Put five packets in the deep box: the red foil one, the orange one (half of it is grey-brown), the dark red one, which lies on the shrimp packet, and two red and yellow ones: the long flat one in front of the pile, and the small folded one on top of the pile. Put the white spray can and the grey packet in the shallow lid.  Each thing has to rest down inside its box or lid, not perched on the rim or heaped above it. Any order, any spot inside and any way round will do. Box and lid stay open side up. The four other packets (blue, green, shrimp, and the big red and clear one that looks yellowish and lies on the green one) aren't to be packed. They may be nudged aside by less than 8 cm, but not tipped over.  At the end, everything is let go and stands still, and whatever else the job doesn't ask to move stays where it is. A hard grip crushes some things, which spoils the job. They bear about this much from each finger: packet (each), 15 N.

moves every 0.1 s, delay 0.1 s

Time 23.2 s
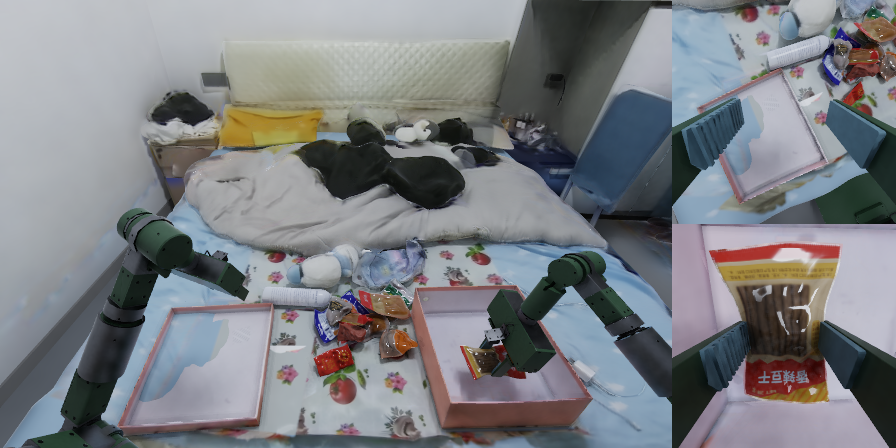C536 R593682352482598499499501600060e643632283 L440638372517590539592500460077e405638299 E500536

R536535493501500497500e514500479
R515514496e505500492
R503503499
hold
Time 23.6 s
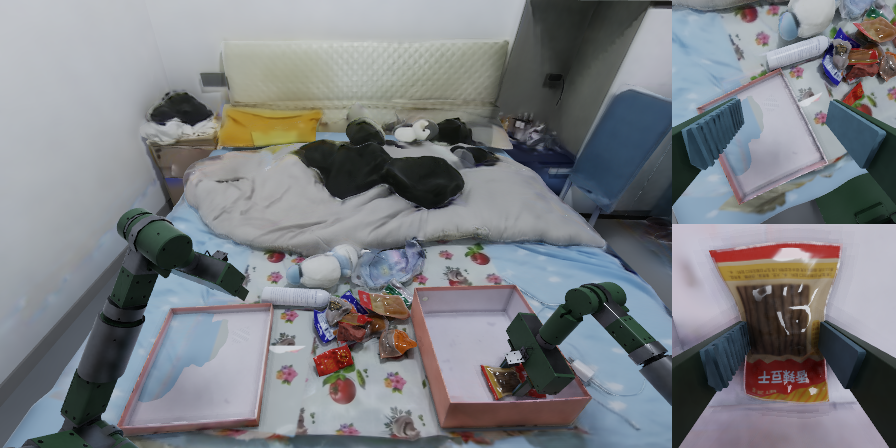C536 R606695349486599499500501600060e649632274 L440638372517590539592500460077e405638299 E500536

hold
hold
R500500500500500500516
R500500500500500500516
R500500500500500500506
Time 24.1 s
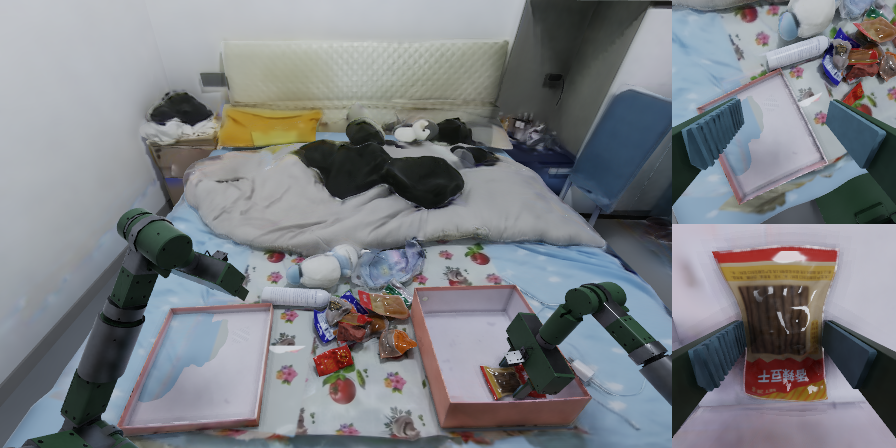C536 R605695349486599499500501600076e649632274 L440638372517590539592500460077e405638299 E500536

hold
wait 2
R490482502
R481464505
R469463509500498500500
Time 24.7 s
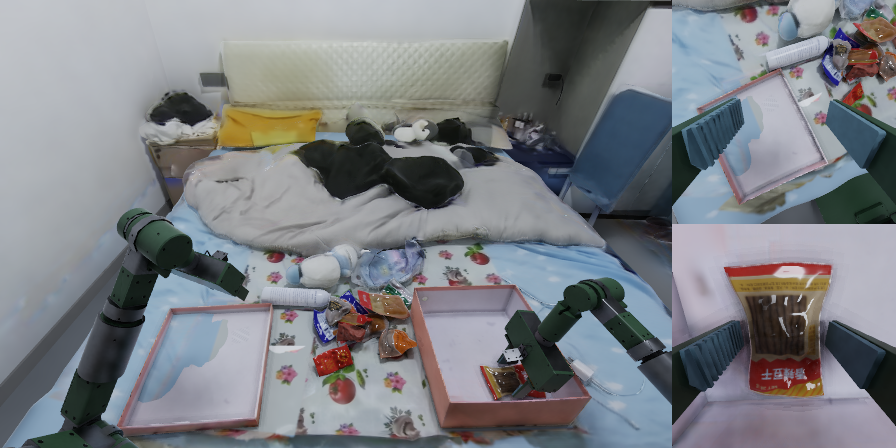C536 R603690350486599499500501600076e648632277 L440638372517590539592500460077e405638299 E500536

R460470511500497500500
R456472512500495500500
R457472511500494501500
R457471511500494501500
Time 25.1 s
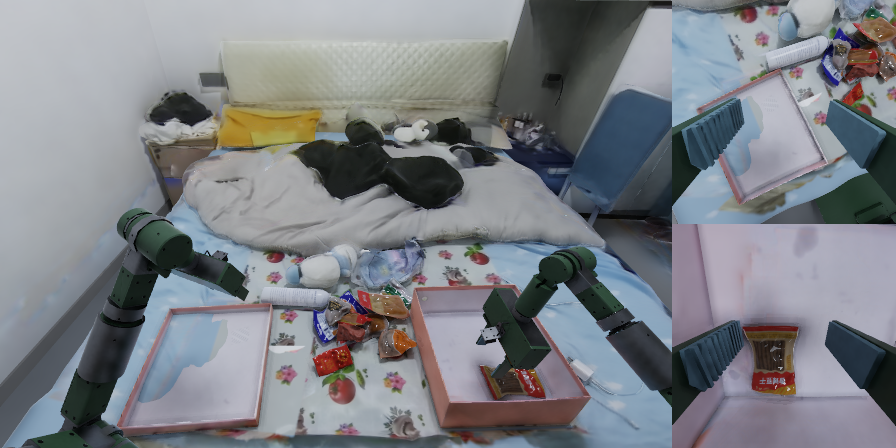C536 R587677354485599498495501600076e640630288 L440638372517590539592500460077e405638299 E500536

R457472510500495500500
R456472510501495500500
R456472509500494501500
R456472509500494501500
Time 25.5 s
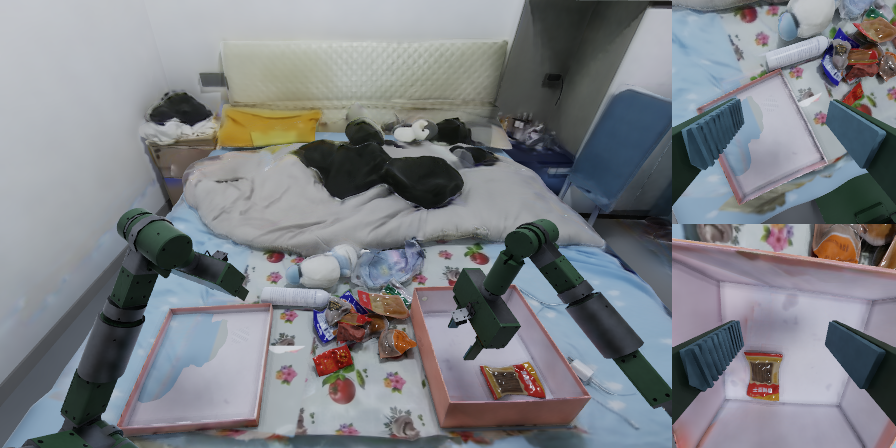C536 R567664358485599497485501599076e626626302 L440638372517590539592500460077e405638299 E500536

R456472509500494501500
R456471509500494501500
R456471509500494500500
R456472508500494500500
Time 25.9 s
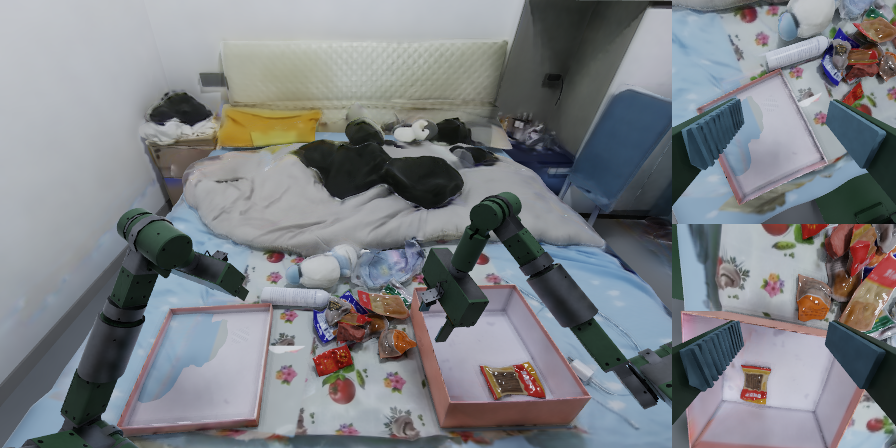C536 R551654361484599495478501598076e614621312 L440638372517590539592500460077e405638298 E500536

R456472508500494501500
R474483505500497501500
R492494501
hold
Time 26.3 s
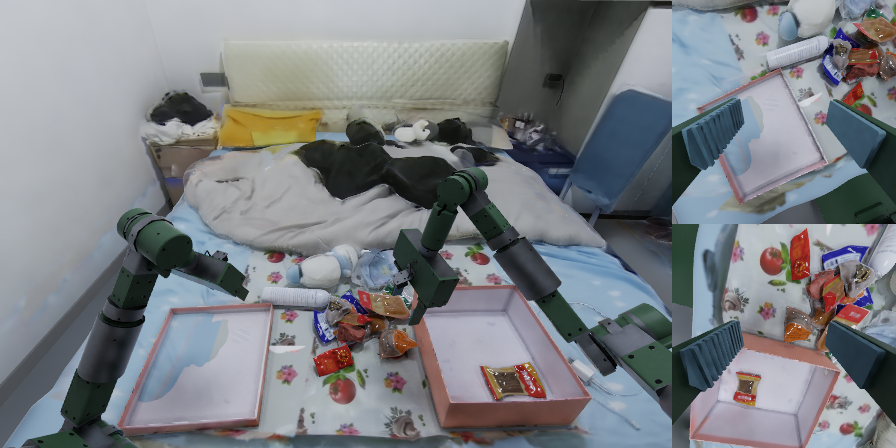C536 R537644364483598495472500596076e602615320 L440638372517590539592500460077e405638298 E500536

hold
hold
R490510502e494503499
R465533505499498501500e477509497
R439560505498496502500e457515494
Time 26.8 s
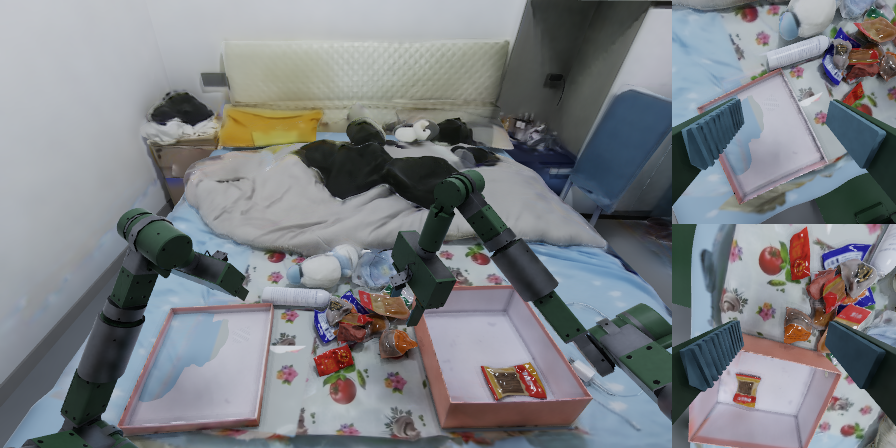C536 R532650365483598494472501596076e597616318 L440638372517590539592500460077e405638299 E500536

R425579500499495502500e445518489
R426583493500494500500e443517485
R439571489501495499500e450513485
R462545490502496499500e468508489
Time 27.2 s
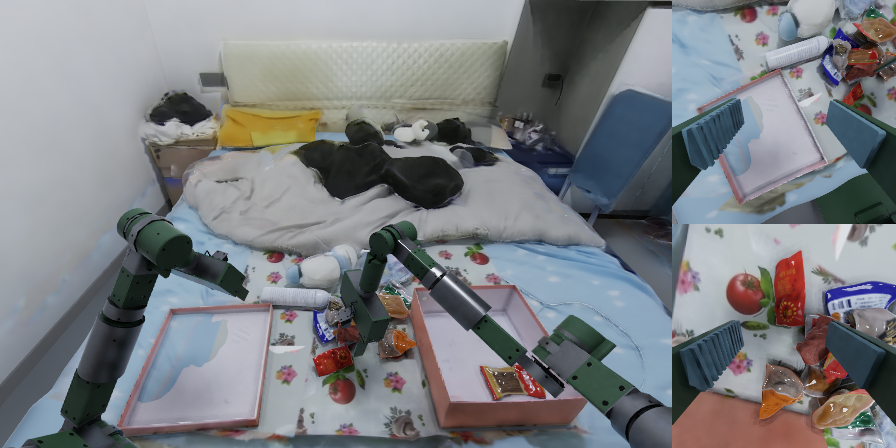C536 R506679364483598492466501594076e580622315 L440638372517590539592500460077e405638298 E500536

R484518494e487504495
R497504498
hold
hold
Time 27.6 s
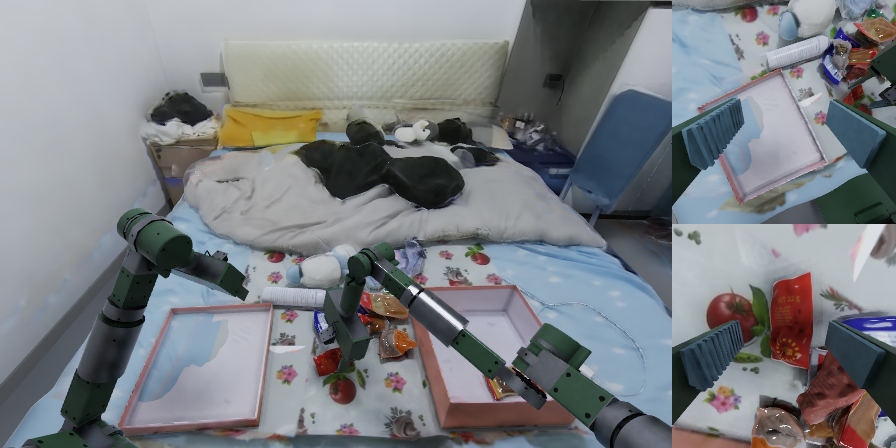C536 R499688362484598493463501593076e573624312 L440638372517590539592500460077e405638298 E500536

hold
R499502500500500500495
R499504501500500500495
R499505501500500500493
R499504500500500500494
R500504500
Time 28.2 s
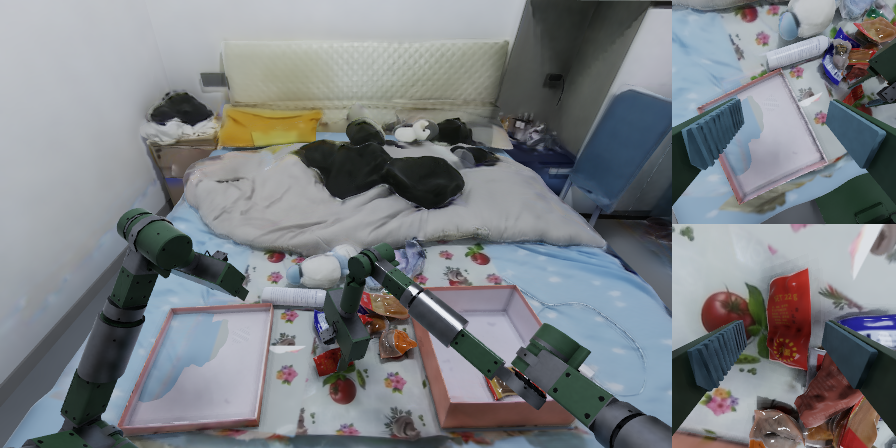C536 R499689362484598493463500593069e573624312 L440638372517590539592500460077e405638298 E500536

R500505500e494505494
R499505500e492506493
R498505499
R499505500
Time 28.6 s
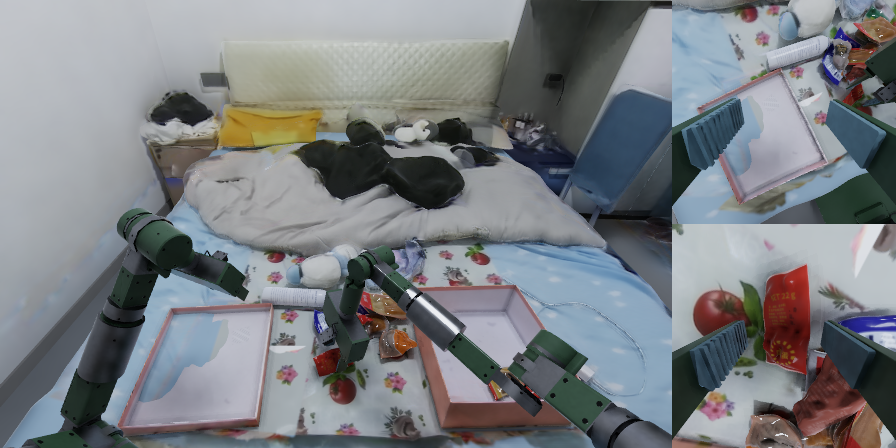C536 R499691363484598494463500593068e571625311 L440638372517590539592500460077e405638299 E500536

R499505500
R499505500
R500505500
R500505500
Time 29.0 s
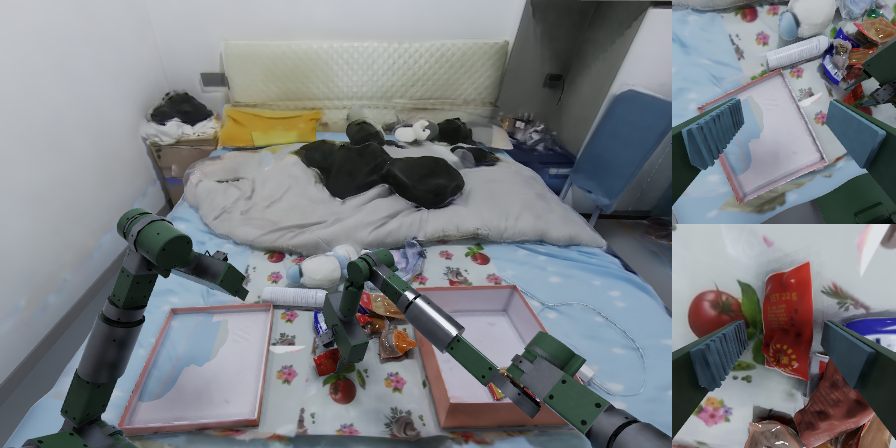C536 R498692363484598493463500593068e570625310 L440638372517590539592500460077e405638299 E500536

R499504500
R499504501e493503496
R499505501e493503495
R498505499
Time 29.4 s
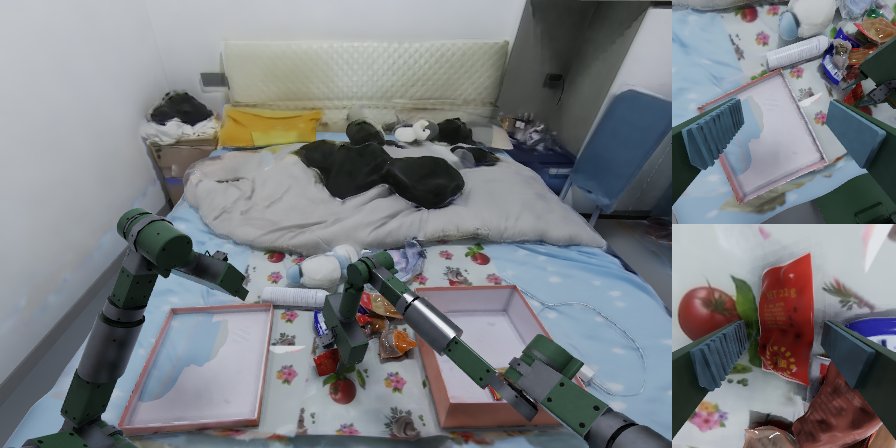C536 R498695363484598493463500593068e569626309 L440638372517590539592500460077e405638299 E500536

R499505500
R500505500
R500505500
R499504500
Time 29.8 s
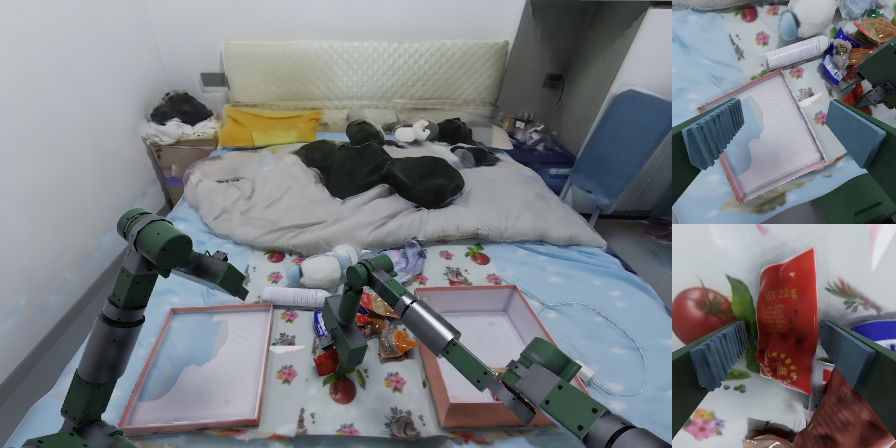C536 R498696363484598493463500593068e568626308 L440638372517590539592500460077e405638299 E500536

R499502500
hold
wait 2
R500501500500501500495
R500501500500501500495
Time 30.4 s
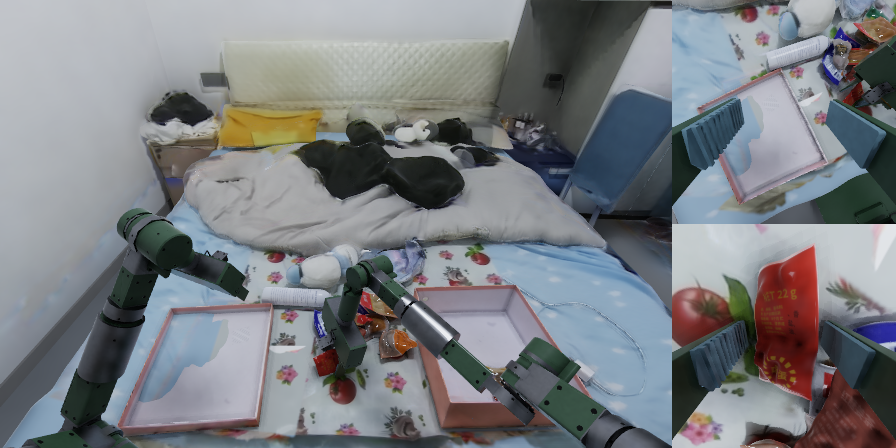C536 R498697363484598493464500593067e568626308 L440638372517590539592500460077e405638299 E500536

R500500500500500500493
R500500500500500500493
R500500500500500500493
R500500500499500500493
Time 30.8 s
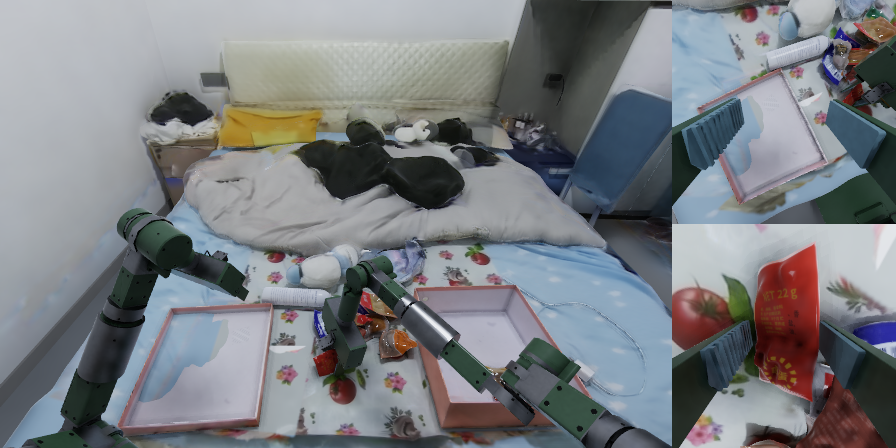C536 R498697363484598493464500593059e568627308 L440638372517590539592500460077e405638299 E500536

R500500500500500500493
R500500500500500500493
R500501500500500500493
R500500500500500500493
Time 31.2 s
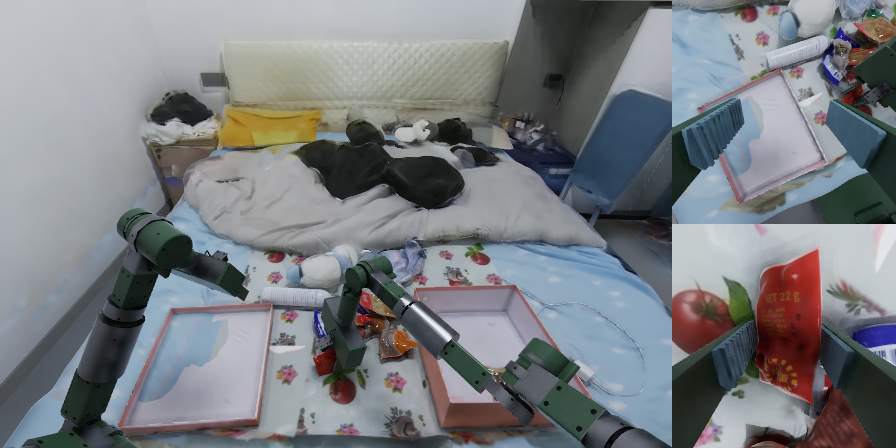C536 R497697363484598493464501593050e567626308 L440638372517590539592500460077e405638299 E500536

R500500500500500500493
R500500500500500500493
R500500500500500500493
R500501500500500500495
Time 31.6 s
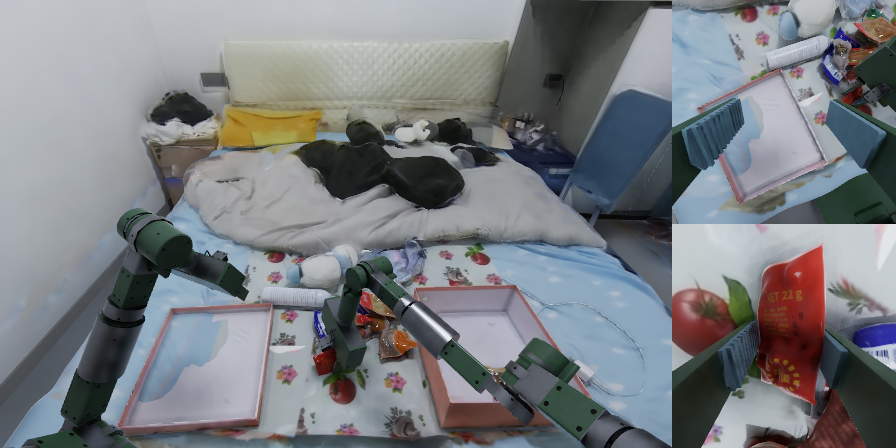C536 R497697363484598493464501593046e567627308 L440638372517590539592500460077e405638298 E500536

R500501500500500500495
R506479499500500500506
R511459498
R524459497500502500500
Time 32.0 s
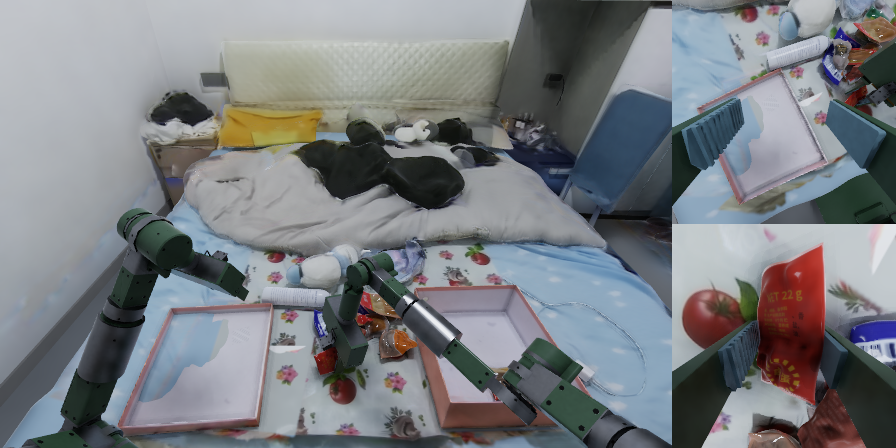C536 R499692362484598493463501593046e570627309 L440638372517590539592500460077e405638298 E500536

R534465494500503500500
R542470495500505500500
R544473496500507500500
R545474497500507500500e529508494
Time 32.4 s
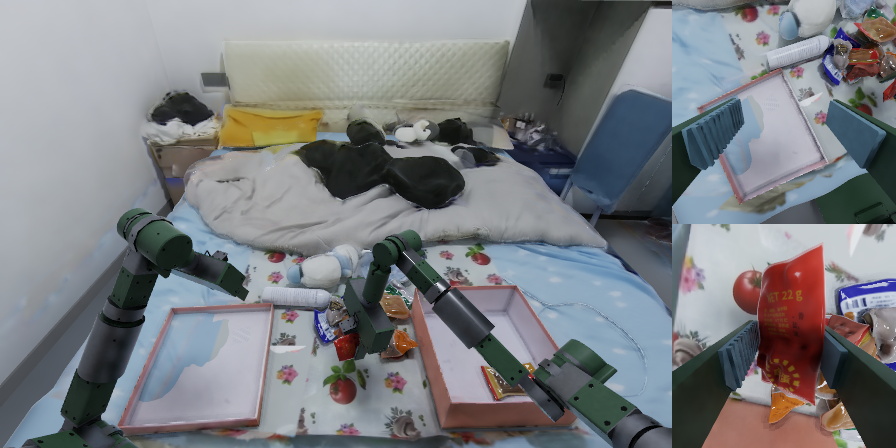C536 R513676360483598494469500595046e582628310 L440638372517590539592500460077e405638299 E500536

R544474498500507500500e527506495
R544474498500508500500
R544473499500508500500
R544473499500507500500
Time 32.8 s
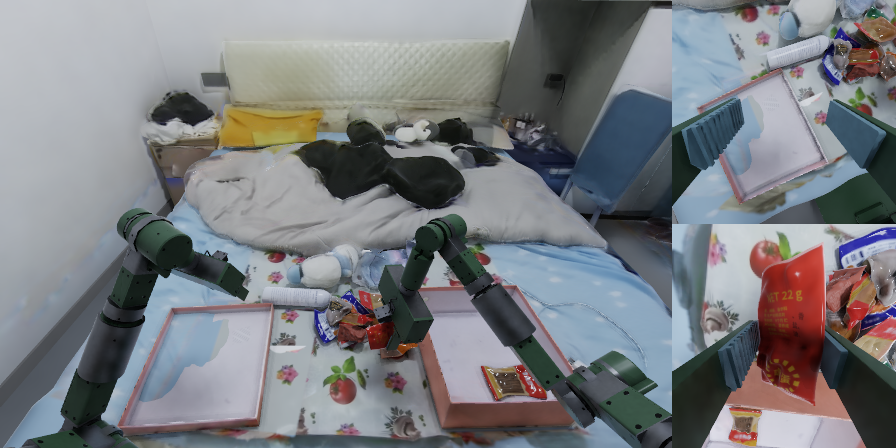C536 R531665359483598496479500598046e595630308 L440638372517590539592500460077e405638299 E500536

R544474500500507500500
R544474500500507500500
R544473500500507500500
R544473500500508500500e535487502
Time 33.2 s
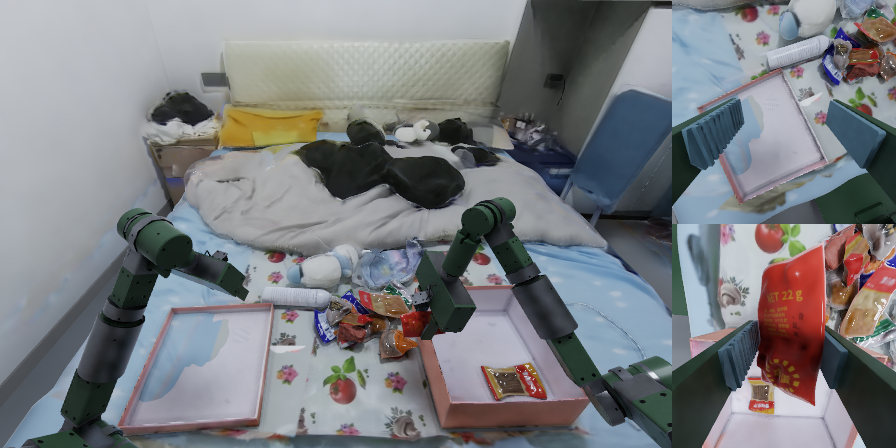C536 R549654359482598497489501599046e607628308 L440638372517590539592500460077e405638299 E500536

R544473500500508500500e538484502
R527484501500504499500
R508495501
hold
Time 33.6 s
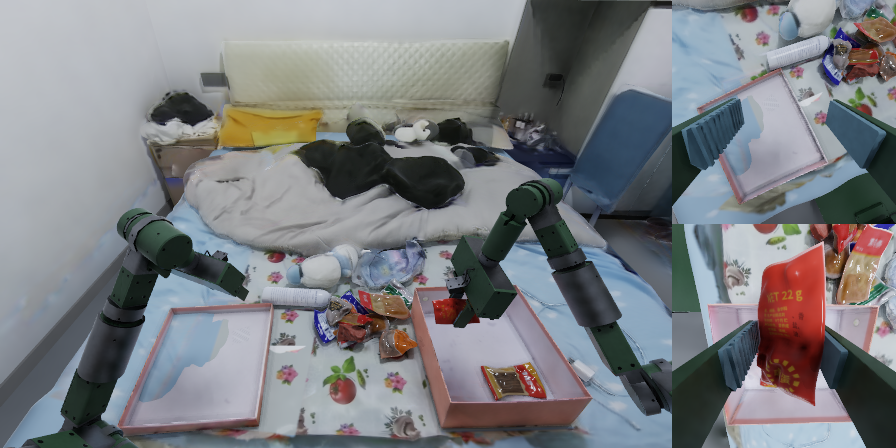C536 R563645359483598498498501600046e618624309 L440638372517590539592500460077e405638299 E500536

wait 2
R503506504e503502497
R512522515499500502500e510504493
R526543527499500504500e518506488
R545562533499501503500e524507483
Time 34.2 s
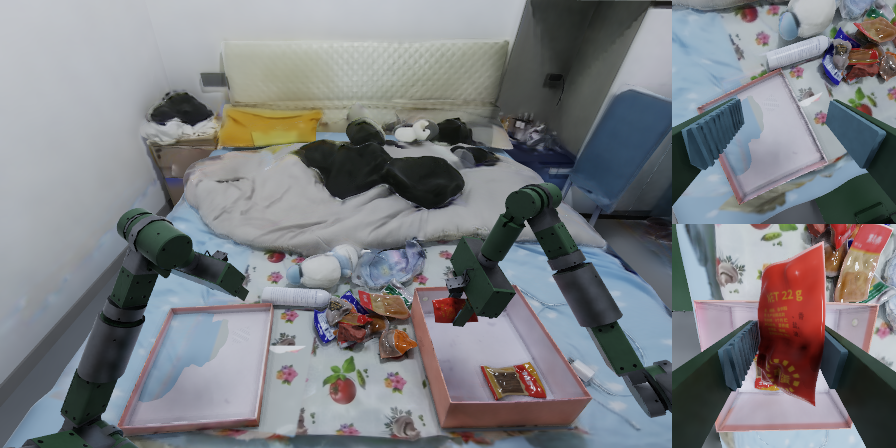C536 R566651364480598498496501600046e620624307 L440638372517590539592500460077e405638299 E500536

R562574532e527506481
R574578526500502499500e527505480
R578574516501502497500e525504481
R569560507501502496500e520503484
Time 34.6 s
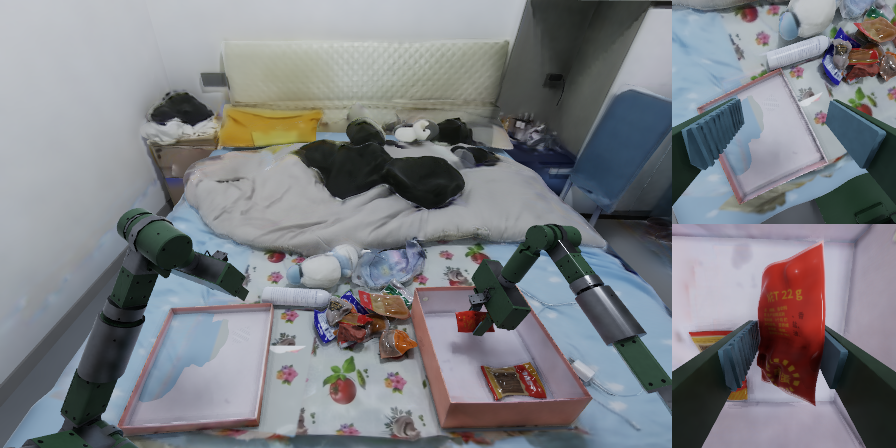C536 R592681377479598499497501600046e630627300 L440638372517590539592500460077e405638299 E500536

R546537501500502497500e512502490
R518514499e505501496
R503503500
hold
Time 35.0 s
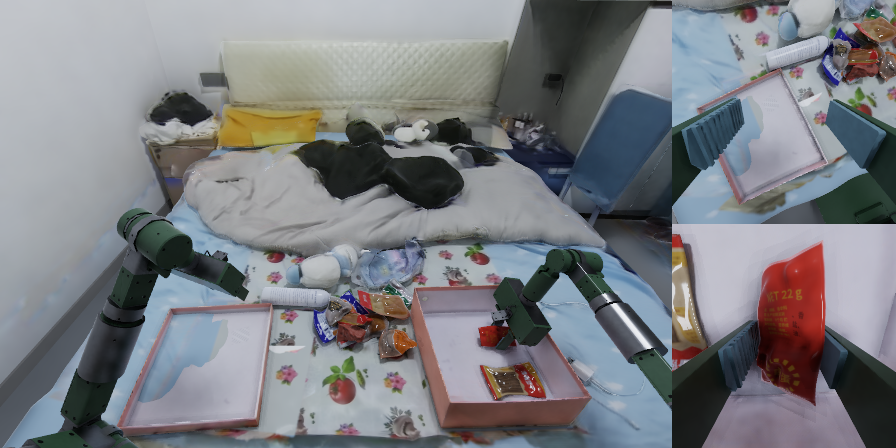C536 R608695377482598499500501600046e635627296 L440638372517590539592500460077e405638299 E500536

hold
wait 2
R500500500500500500533
R500500500500500500533
R500500500500500500519
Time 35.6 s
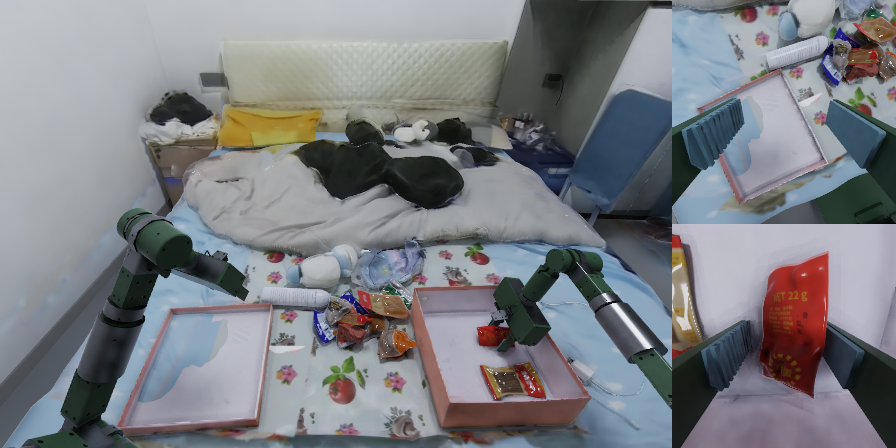C536 R608695377482598499500501600068e635627296 L440638372517590539592500460077e405638299 E500536

hold
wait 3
R492481498
R483462497
R471462497
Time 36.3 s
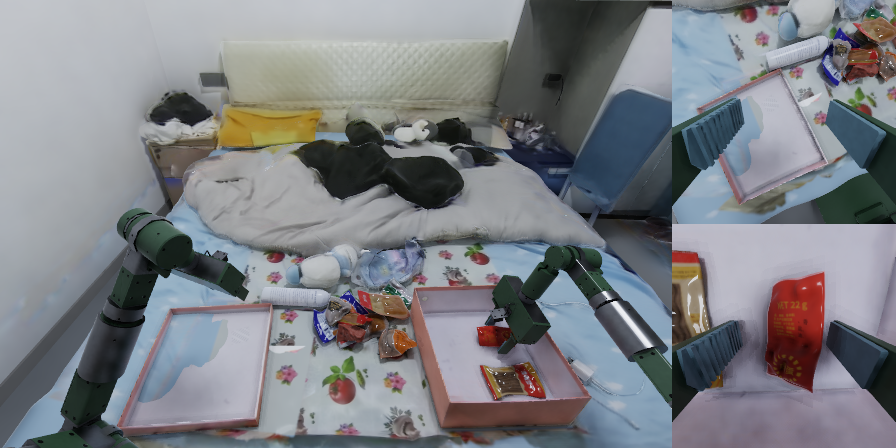C536 R605690377483598499500501600078e635627297 L440638372517590539592500460077e405638299 E500536

R462469496
R457473498
R457473501
R457472503
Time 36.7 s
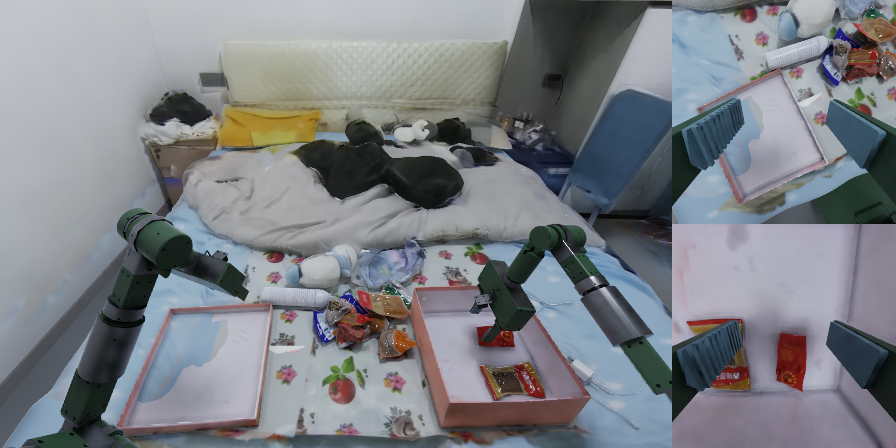C536 R588675376482598499500501600078e629625302 L440638372517590539592500460077e405638299 E500536

R457472503
R456472504
R456472504
R456472504499502501500e464494518
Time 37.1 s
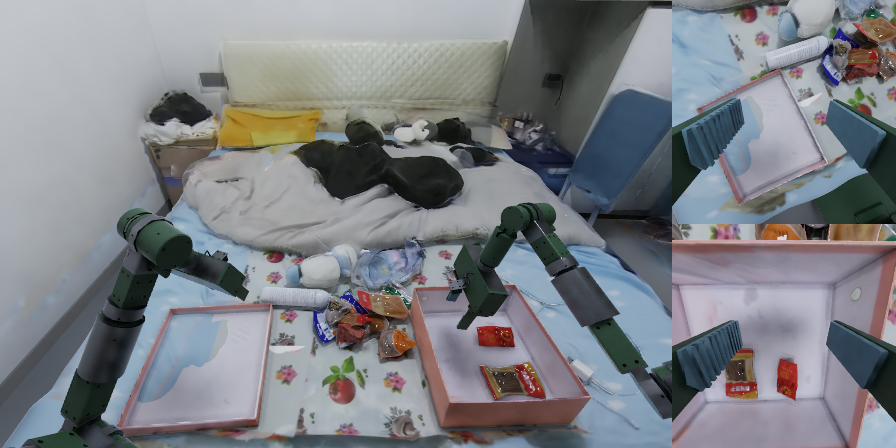C536 R570663377482598499500501600078e618622310 L440638372517590539592500460077e405638299 E500536

R456472504498504501500e462492518
R455472504496509502500
R456471504495512502500
R456471504494513503500
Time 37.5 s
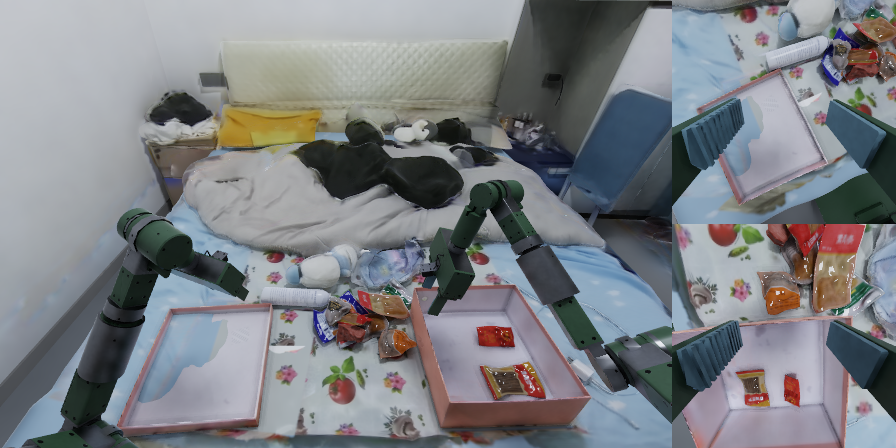C536 R554653378480598496510506599078e605618316 L440638372517590539592500460077e405638298 E500536

R455472504494513503500
R474483503497507502500
R492495501
hold
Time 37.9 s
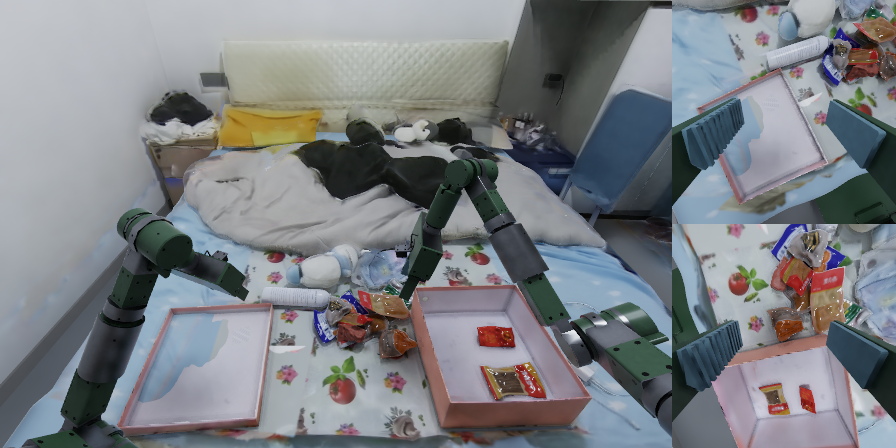C536 R540643380476597494523512597078e594612321 L440638372517590539592500460077e405638298 E500536

hold
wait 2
R494510502499505502500e497505497
R481537507495515506500e491517490
R468566509491526511500e485528482
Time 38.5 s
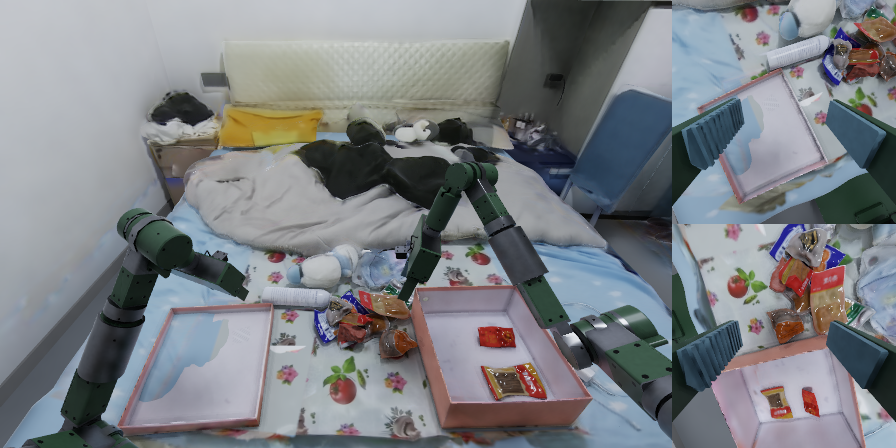C536 R538647381474596494529514594078e593615320 L440638372517590539592500460077e405638299 E500536

R462582505488532512500e482533476
R466579499487530510500e482530476
R478555496491520506500e487520483
R491523497497508502500e495509492
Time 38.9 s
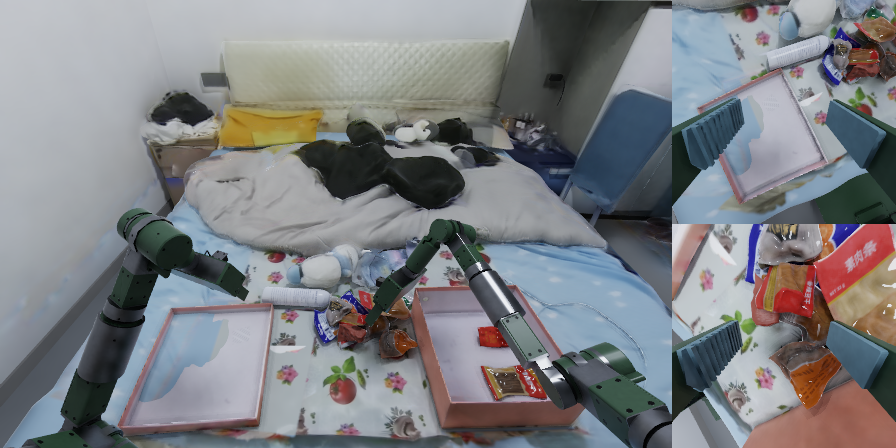C536 R525678382457590493561535571078e587626312 L440638372517590539592500460077e405638299 E500536

R498504499
hold
hold
hold
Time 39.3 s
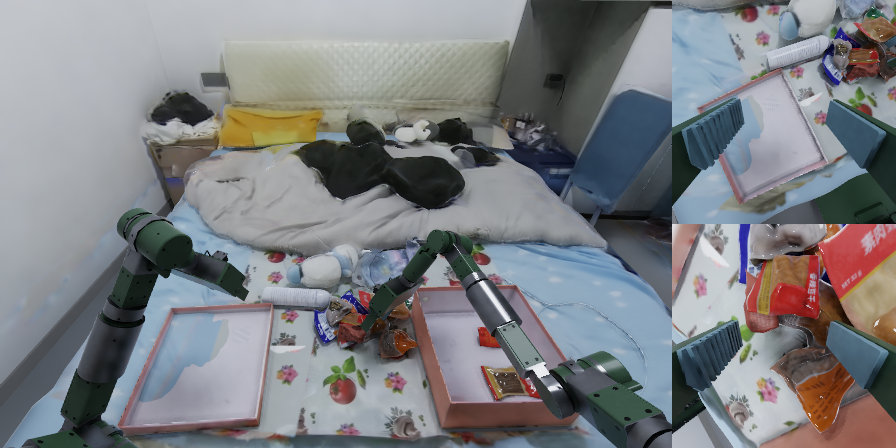C536 R524681382456590493564536568078e586628310 L440638372517590539592500460077e405638299 E500536

R498501501
R497502502
R497502503
R497502503
R497502502
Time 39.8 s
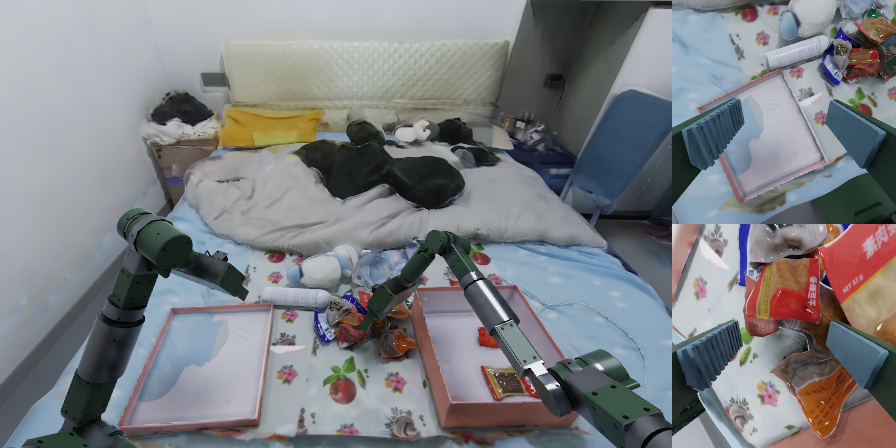C536 R523682383456589493564537568078e585627311 L440638372517590539592500460077e405638299 E500536

R497503502500499500500
R497503503
R497502503
R497502502
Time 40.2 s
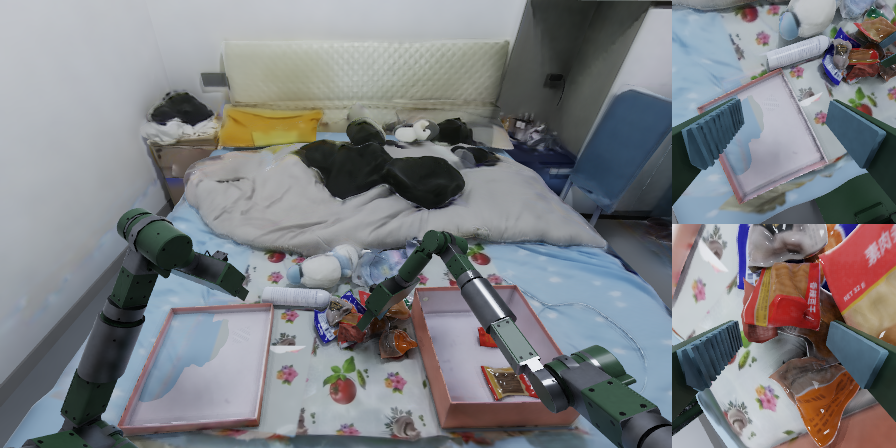C536 R521683384456589493563537568078e584626312 L440638372517590539592500460077e405638299 E500536

R496503502
R496503503
R497502503
R497502502
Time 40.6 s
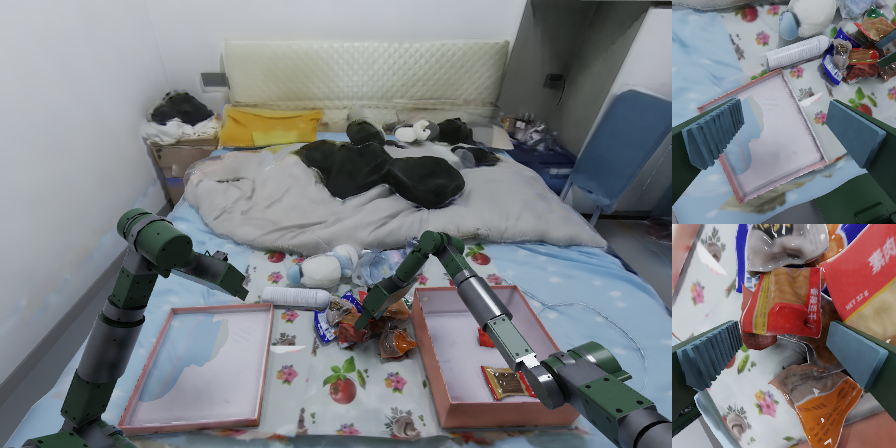C536 R520684385456589493563537568078e582625312 L440638372517590539592500460077e405638299 E500536

R497503502e491497501
R497503503e491496502
R496502502499499500500
R497502502
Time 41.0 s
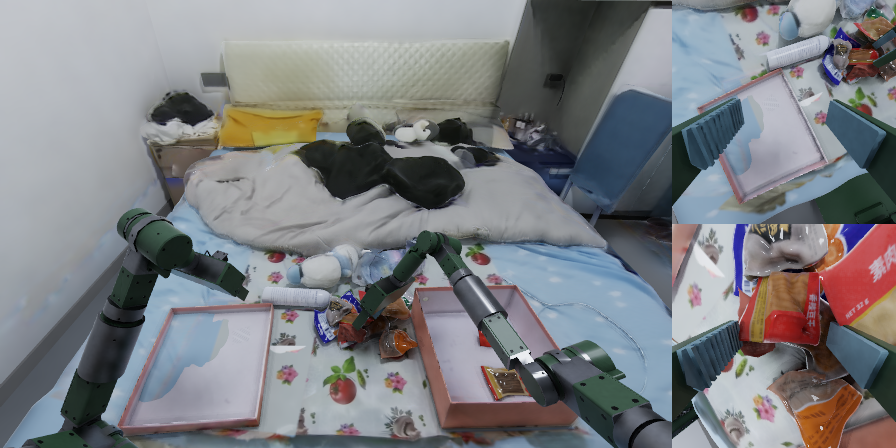C536 R519685386456590493563537568078e580624313 L440638372517590539592500460077e405638299 E500536

R497501503
R497502503
R496502503
R497502502
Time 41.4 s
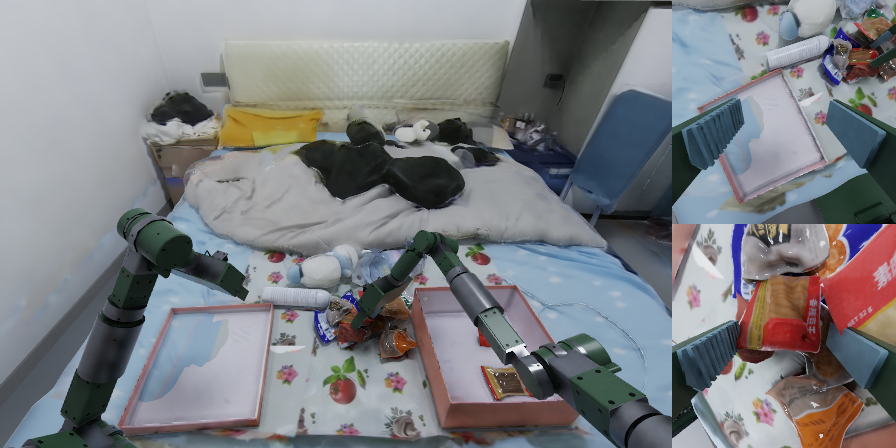C536 R518686387456589492563537568078e578622314 L440638372517590539592500460077e405638299 E500536

R498503501
R499505501
R499505501
R499504501
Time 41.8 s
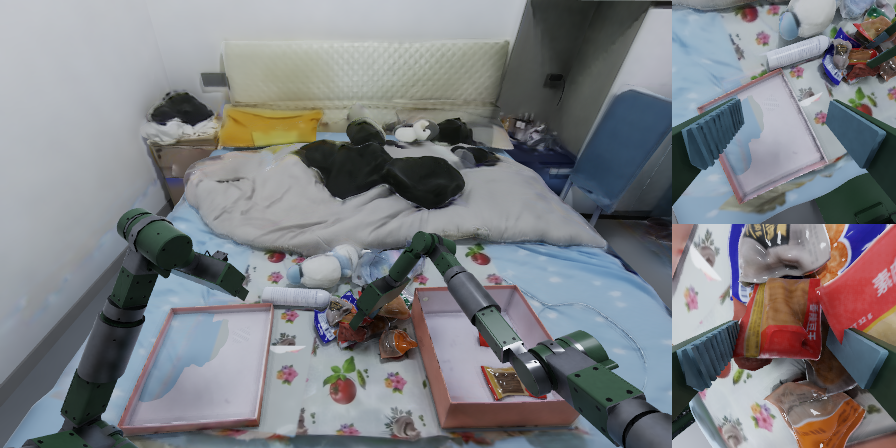C536 R517687387456589492563537568078e577621315 L440638372517590539592500460077e405638299 E500536

R499503501
hold
hold
hold
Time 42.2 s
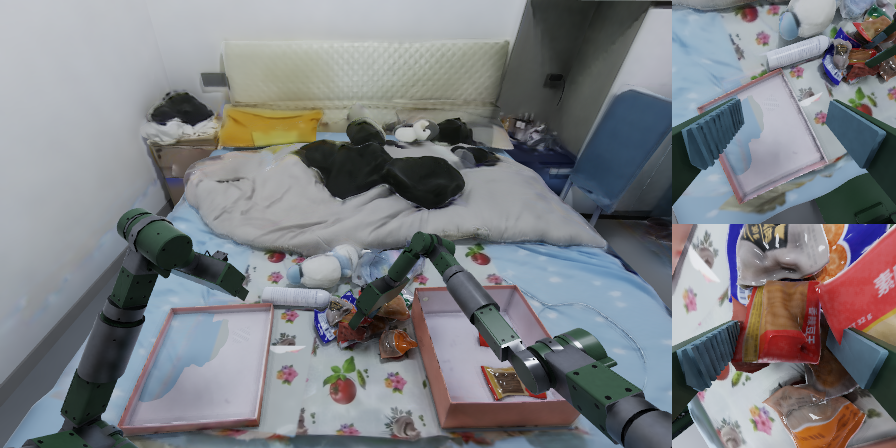C536 R516688388456589492563537568078e577620315 L440638372517590539592500460077e405638299 E500536

hold
R500500500500500500495
R500500500500500500495
R500501499500500500493
R500500499500500500493
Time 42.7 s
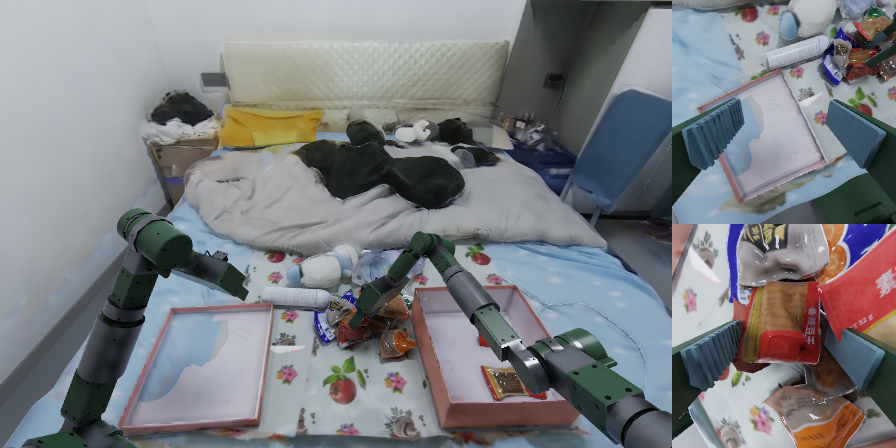C536 R516688388456589492563537568074e577620315 L440638372517590539592500460077e405638299 E500536

R500500500500500500493
R500500500500500500493
R500500500500500500493
R500500500500500500493
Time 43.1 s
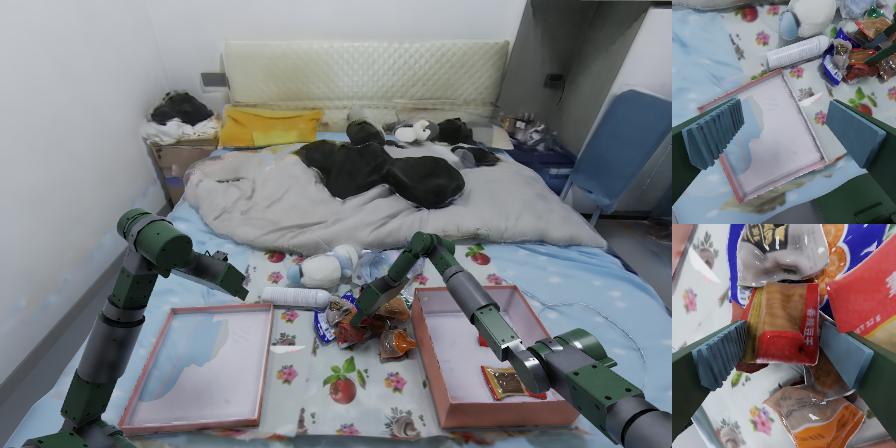C536 R516688388456589493563537569066e577620315 L440638372517590539592500460077e405638299 E500536

R500500500500500500493
R500501500500500500493
R500500500500500500495
R500500500500500500506
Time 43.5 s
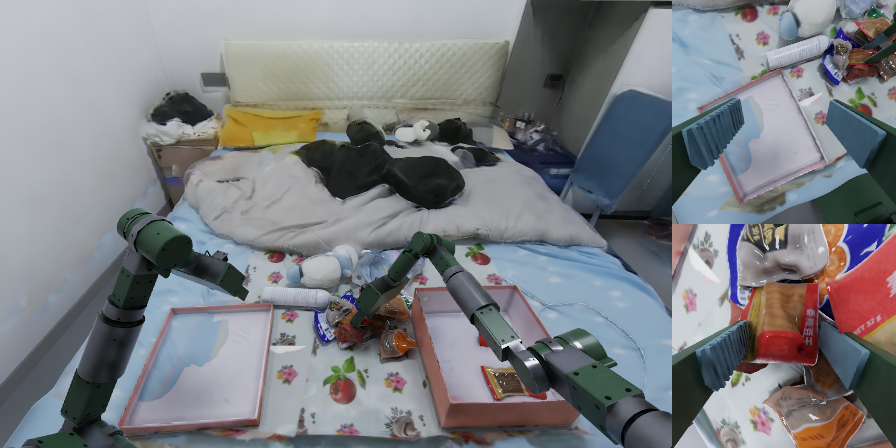C536 R516688388456589493563537569063e577620315 L440638372517590539592500460077e405638299 E500536

R502478491
R504456482
R516453484
R527457489501499501500
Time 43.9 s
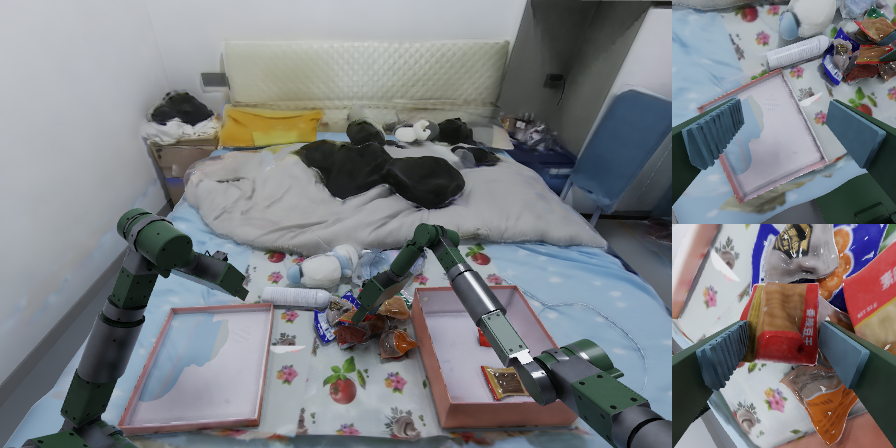C536 R518676384456590492563536569063e581624313 L440638372517590539592500460077e405638299 E500536

R539464492501498501500
R545469492501498501500
R548471491501498501500
R548470490501498501500
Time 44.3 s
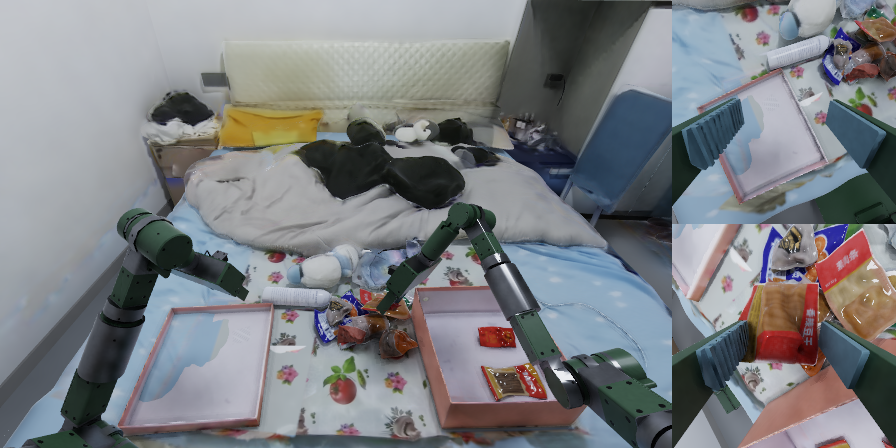C536 R534661380455589493560536571063e592625312 L440638372517590539592500460077e405638299 E500536

R549471490501498501500
R548471491501498501500
R548470490501498501500
R548469490501498502500
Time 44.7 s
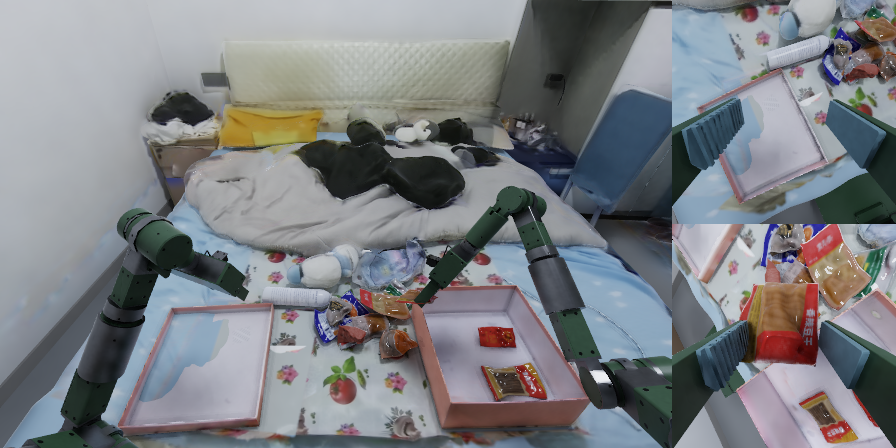C536 R554649375454588492557537573063e605625311 L440638372517590539592500460077e405638299 E500536

R548469490
R547470490501498501500
R548470490502498501500
R548469490502498501500e541483496
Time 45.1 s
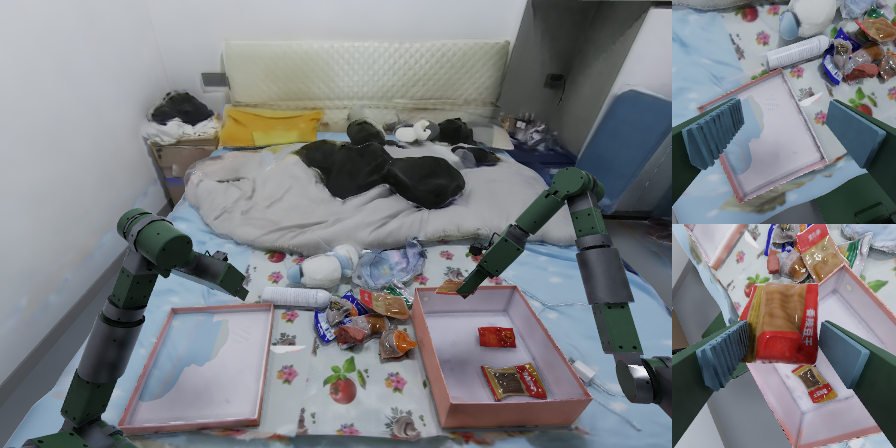C536 R573636371452588491554537576063e617621311 L440638372517590539592500460077e405638299 E500536

R528482494e528488497
R509495499
hold
hold
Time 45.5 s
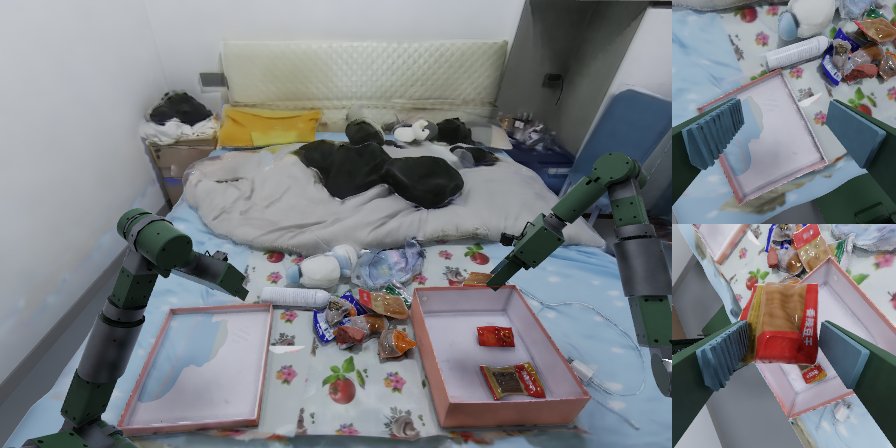C536 R583629369452587493553536577063e626617310 L440638372517590539592500460077e405638299 E500536

hold
R498514499e500508494
R494549495500500501500e502526478
R490589486500499502500e503544458
R488615473e503553443
